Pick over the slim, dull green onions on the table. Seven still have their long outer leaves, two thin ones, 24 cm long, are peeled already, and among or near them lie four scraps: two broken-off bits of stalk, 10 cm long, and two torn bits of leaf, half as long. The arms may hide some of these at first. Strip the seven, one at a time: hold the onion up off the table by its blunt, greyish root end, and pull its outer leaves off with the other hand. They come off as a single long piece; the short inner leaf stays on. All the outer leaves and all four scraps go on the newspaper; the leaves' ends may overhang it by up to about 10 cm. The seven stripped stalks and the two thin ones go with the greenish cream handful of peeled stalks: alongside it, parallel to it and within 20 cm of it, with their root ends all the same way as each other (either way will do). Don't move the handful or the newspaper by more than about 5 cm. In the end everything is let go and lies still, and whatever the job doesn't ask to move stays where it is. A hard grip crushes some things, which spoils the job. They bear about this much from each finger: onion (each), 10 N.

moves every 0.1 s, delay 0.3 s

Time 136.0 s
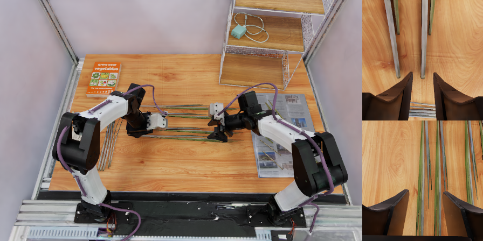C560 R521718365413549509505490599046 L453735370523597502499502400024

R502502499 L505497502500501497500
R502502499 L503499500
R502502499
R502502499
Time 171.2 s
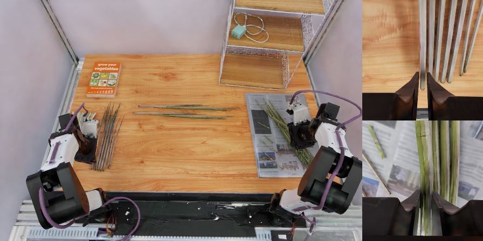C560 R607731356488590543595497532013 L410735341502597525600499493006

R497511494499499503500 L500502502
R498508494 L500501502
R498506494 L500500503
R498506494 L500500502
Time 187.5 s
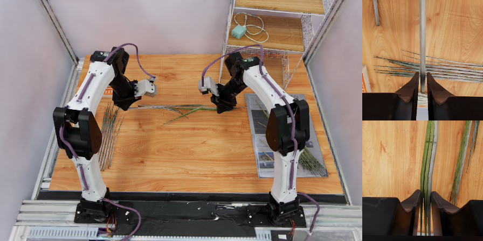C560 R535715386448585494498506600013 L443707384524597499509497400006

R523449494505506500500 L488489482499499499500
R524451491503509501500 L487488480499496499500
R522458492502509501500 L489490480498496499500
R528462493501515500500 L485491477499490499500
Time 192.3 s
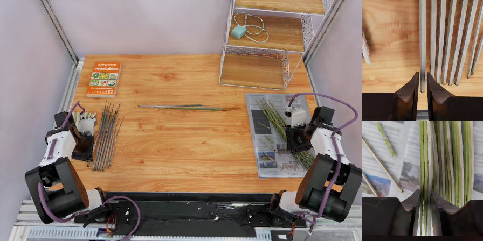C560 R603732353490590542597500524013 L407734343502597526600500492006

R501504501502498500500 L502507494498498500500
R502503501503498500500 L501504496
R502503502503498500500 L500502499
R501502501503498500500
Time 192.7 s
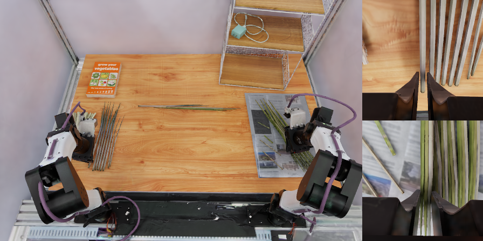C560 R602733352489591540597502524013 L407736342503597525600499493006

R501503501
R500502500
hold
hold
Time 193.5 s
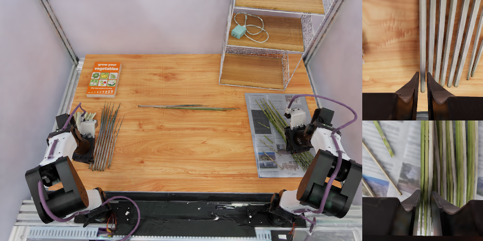C560 R603734353488590542597501525013 L407737342502597525600499494006

hold
hold
hold
hold
hold
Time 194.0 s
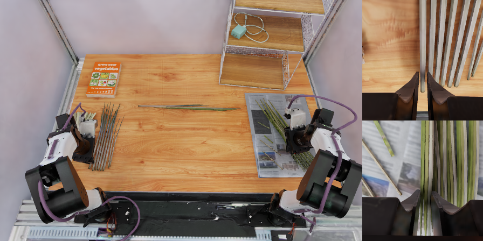C560 R603734353488590542597501525013 L407737342502597524600500494006

R500500500500500500521 L501500499500500500518
R500500500500500500521 L501500499500500500518
R500500500500500499517 L500500500500500500514
L500499501
L500498501
L500498501
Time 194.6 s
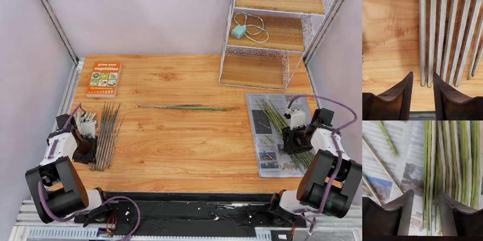C560 R603734353488590542597501526034 L407737341502597524600499494023

L500498501
R500495500500499500500 L501495502500502500500
R500490500500497501500 L502491504500504500500
R497479502502492502500 L505482508500509500500
R493468504504487504500 L507473513501514500500
R484459511506482506512 L512468523502520501500
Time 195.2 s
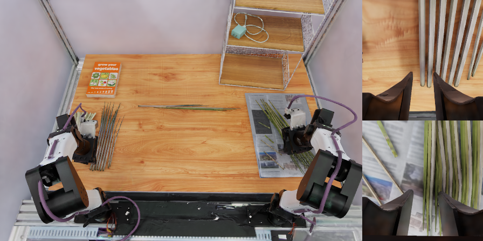C560 R603734353488590542597501526034 L408737341502597523600499493023

R475455516508477508512 L517469527501525500500
R462465519507475510509 L524478530500527500500
R453475520506474511500 L526486530499527499500
R454484517504478510500 L522493524499522499500
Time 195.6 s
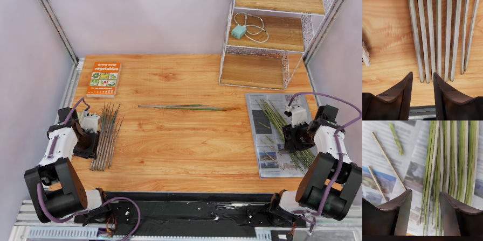C560 R602727354482588544594501535041 L410730346504597524598501482023

R455489518504479510500 L522495526500521498500
R456491521504480510500 L522495530501520498500
R458491522504481509500 L522495531502520498500
R456490525505481509500 L524495534502521498500
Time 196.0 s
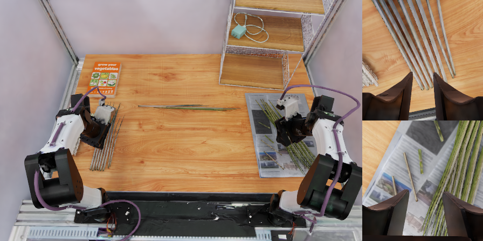C560 R592721360468584544584503555046 L417727354509597522591501459023

R455489527507480509500 L524495534502522499500
R459489527507482509500 L523494533502521499500
R457488530508481509500 L524495533502522498500
R456488531508480510500 L525496532501522498500
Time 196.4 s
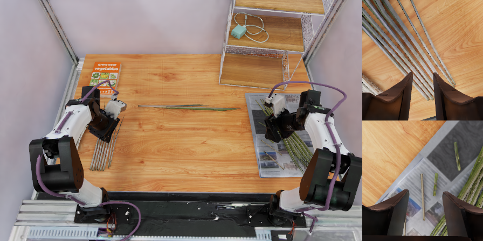C560 R580720364455581539572507569046 L423727363512597519582501443023

R457488530508481509500 L523496530501520498500
R455488530508480510500 L525496531501522498500
R454488529508480510500 L526496531501522498500
R456487527508481509500 L524496529500521498500
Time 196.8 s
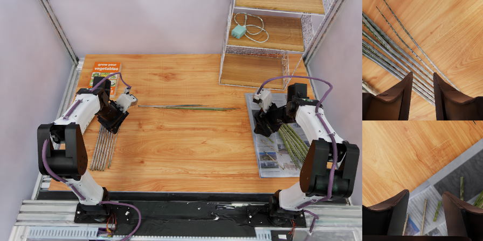C560 R569719371444576534559508580046 L429727373516597518570502428023

R454488527508480510500 L525497530500522498500
R453489526508480510500 L526498528499523498500
R456490525507481510500 L524497526500522498500
R454492525507480510500 L525499527500523498500
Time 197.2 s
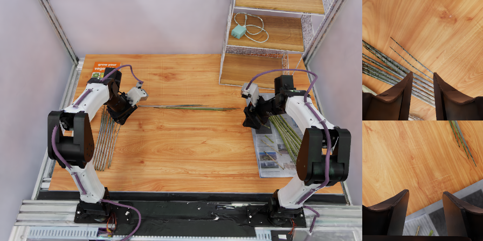C560 R557718379434570526542506591046 L437727384519597515554503416023

R452493524507479510500 L525501526499523498500
R455494522506480510500 L523502525499522498500
R455497518505480510500 L523506523499522498500
R458499513503481509500 L521508518498521498500
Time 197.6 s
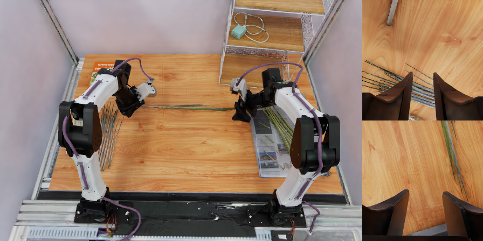C560 R546717387426565519526501597046 L444727394521597512536504407023

R462499511502483509500 L520507517498520498500
R467498507501486508500 L517506514498516498500
R472498503500488507500 L515505510498514497500
R475498502499489507500 L512504507498512497500
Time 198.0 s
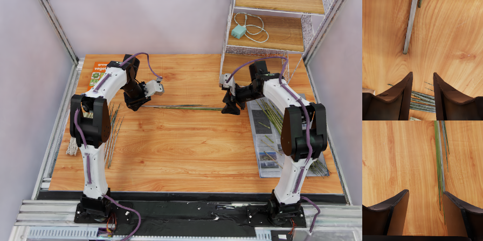C560 R537718393421560511511496599046 L449730401522597508521504402023

R477498502499490506500 L511503507499511497500
R478499500499491506500 L511503506499510497500
R480499497498492506500 L511503505499510497500
R482498497497492506500 L510502504498509497500
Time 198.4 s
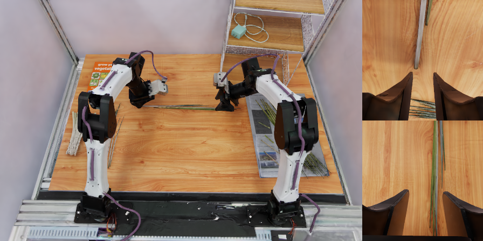C560 R530719397418557505501492600046 L452732406523597505509503400023

R482497499498493505500 L510502504498508497500
R482498499497493505500 L509502504498508498500
R484499496497494505500 L509502502498507498500
R485498495496495505500 L508501500498506497500
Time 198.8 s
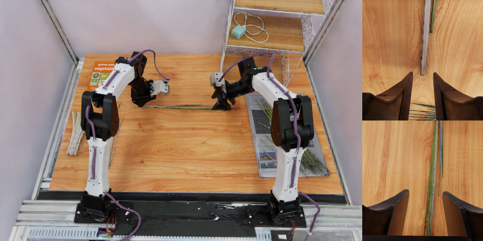C560 R527719399417556502496491600046 L454734408523597504503503400023

R488498494496496504500 L506500498498504497500
R489497494496496504500 L504499498499503497500
R489497494496497504500 L504498498499503497500
R489497494496497504500 L504498498499503497500
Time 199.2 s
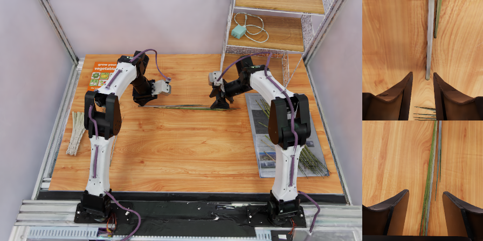C560 R526720399417555500494490599046 L455735409523597503500503400023

R491499494497497504500 L504499498499503497500
R494499496497498503500 L504499498499502498500
R497499498 L502499499
hold
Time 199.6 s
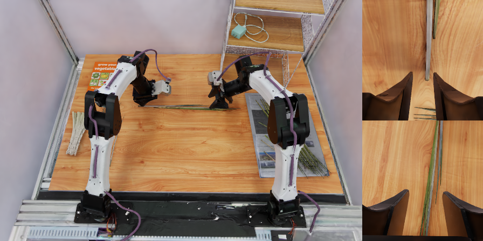C560 R524719399416554498492491599046 L455735409524597502499503400023

hold
hold
hold
hold
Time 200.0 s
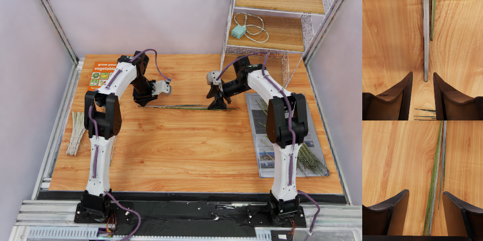C560 R523719398414552496491493599046 L456734409525597501497502400023

hold
hold
hold
hold
hold
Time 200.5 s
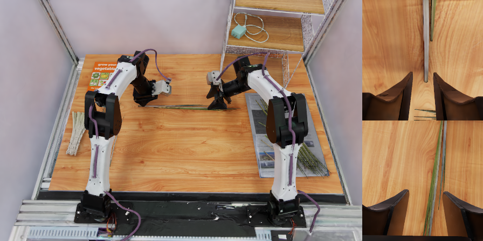C560 R523719398414551496491494599046 L456734408526597501497502400023

L499502500
L498505500499499501500
L497507499498499502500
L497510499498499502500
L496511498497499502500
L496509498498499502500
L496509497498499502500
L496509497498499502500
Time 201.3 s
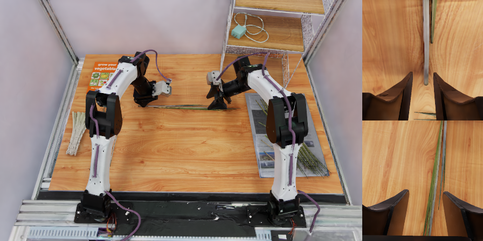C560 R523719398414551496491494599046 L456736408525597500497500400023

L497509497498499502500
L496511497497499502500
L496513496497499502500
L496512496497499502500
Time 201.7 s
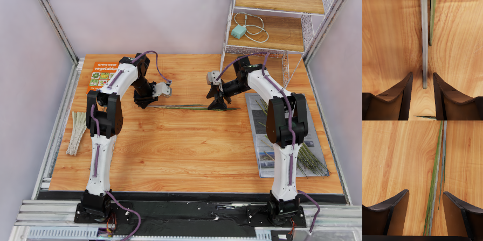C560 R523719398414551496491494599046 L456738408525597498497499400023

L500500500500500500500
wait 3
L500501500500500500483
L500503499499500500483
L500502499499500500488
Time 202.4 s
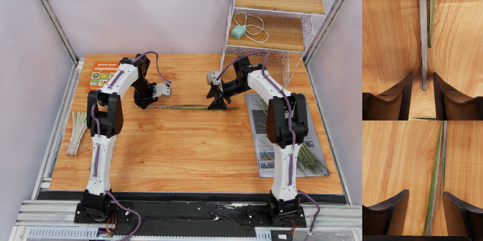C560 R523719398414551496491494599046 L456739408525597497497498400023

L500502500
L500491499
L500481498500499500500
L500458492500498500500
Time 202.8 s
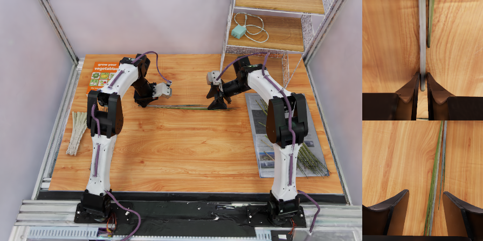C560 R523719398414551496491494599046 L456739408525597497497498400006

L499440485500496500500
L499426473500493500500
L499416462501490500500
L500429467502491500500
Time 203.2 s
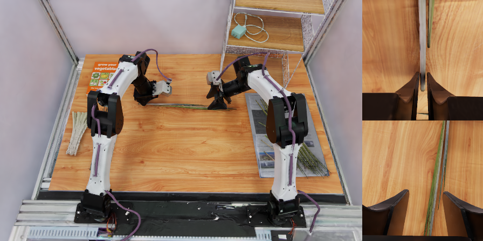C560 R523719398414551496491494599046 L456734408525597497497497400006

L500439462502490500500
L499456457499488501500
L497474461497489501500
L498480473499491501500
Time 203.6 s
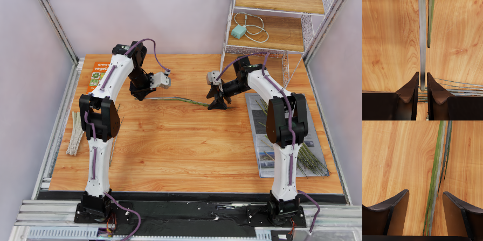C560 R523719398414552496491493599046 L456715402526597501503500400006

L498484486501494501500
L498490492501496501500
L498493494501497501500
L497493494
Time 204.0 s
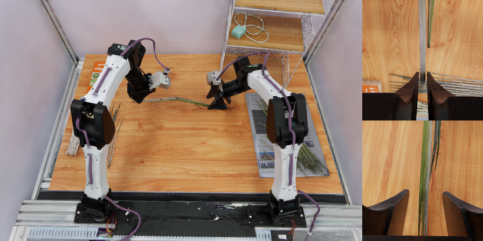C560 R523719398415552496491493599046 L457708393526597500511497401006

L498493494
L498492495
L499491498
L500494500
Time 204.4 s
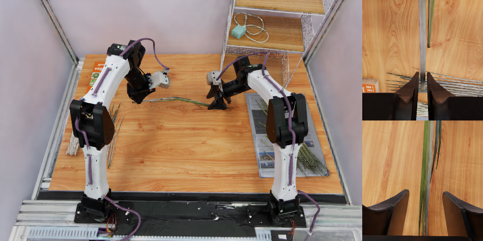C560 R523719398415552496491493599046 L456708392525597500513496401006

L500498500
L500502501
L500504501
L500503501
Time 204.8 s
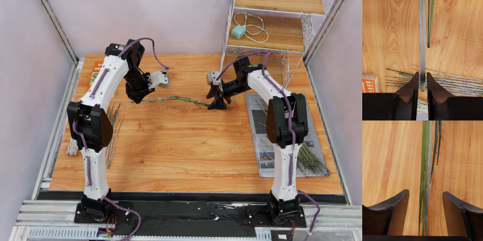C560 R523719398415552496491493599046 L456705391525597502514498401006

L500503501
L500502502
L500501502
L500501502
L500501502
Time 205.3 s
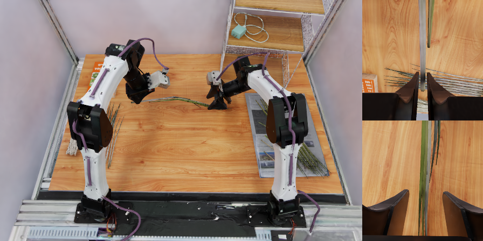C560 R523719398415552496491493599046 L456706391525597502514498401006

L500501502
hold
hold
hold
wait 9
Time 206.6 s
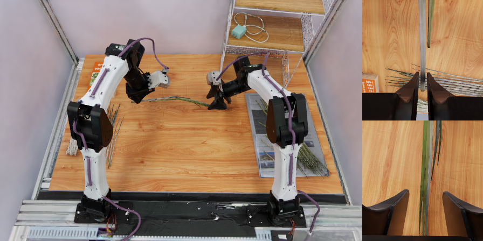C560 R523719398415552496491493599046 L456706391525597502514499401006

hold
R501509500498501498500
R501518500496501497500
R501527499493502496500
R501535499491502496500
R500538498490502496500
R500536498491501497500
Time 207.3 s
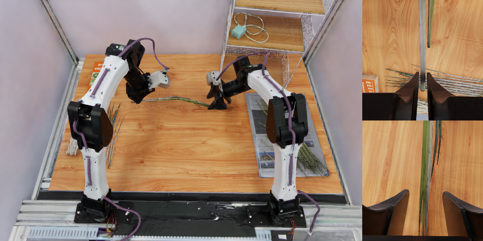C560 R523720398415553496491494599046 L456706391525597502514498401006

R499526498494501498500
R498517499496500499500
R498513500497500499465
R498512500498500500465
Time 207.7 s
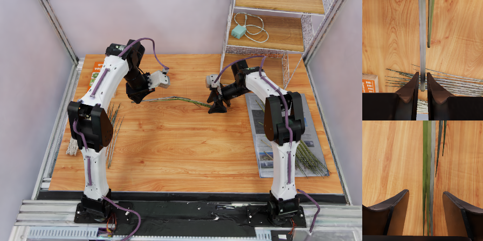C560 R524727397417555493493501600046 L456706391525597502514498401006

R498512500498500500474
R498512500
R498511500
R498508500
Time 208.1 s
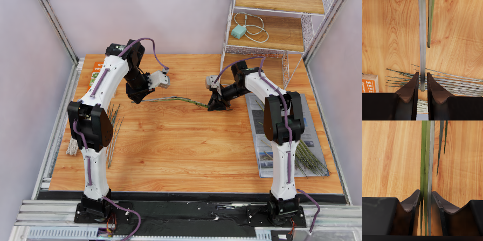C560 R524727397417555493493502600014 L456706391525597502514498401006

R498504500
hold
R499494500501500498500 L500500499
R500489499501500496500
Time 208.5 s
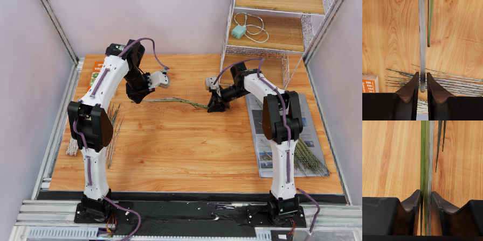C560 R524731397417555492493503600013 L456706391525597502514498401006

R503478498502500490500 L499500497
R506465498504500484500 L498500496
R510453498505499479500 L497500494
R513443496506499475500 L495500491
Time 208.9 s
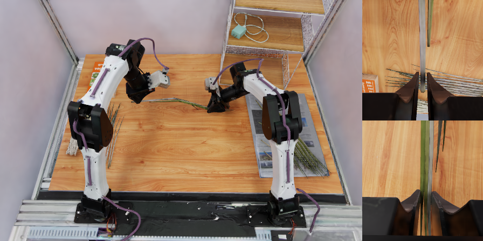C560 R524731397418556492493504600013 L456706391525597502514498401006

R517442492506499477500 L493500489
R520446487505498478500 L491496488
R528457484503499482500 L487492489
R536465486503499486500 L484491488503500499500
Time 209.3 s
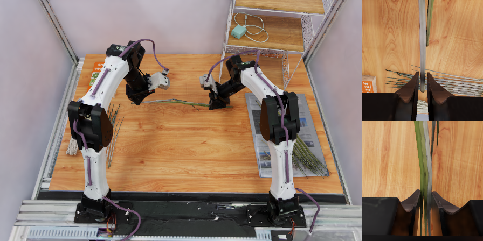C560 R526724398432573493493503600013 L456708390524597499514496401006

R541471489503500489500 L482492486
R542472491504499491500 L481493486
R544470494505500493500 L482493486
R543467493506501494500 L483492487
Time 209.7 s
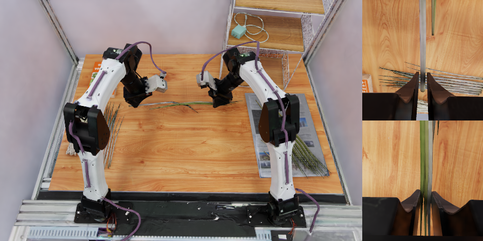C560 R530718395442581491492505600013 L453708387524597500514496401006

R538458492506506496500 L482490486
R534449490505510498500 L482487486
R532444488504517500500 L481486483502498499500
R532442488502522502500 L481486481502495499500
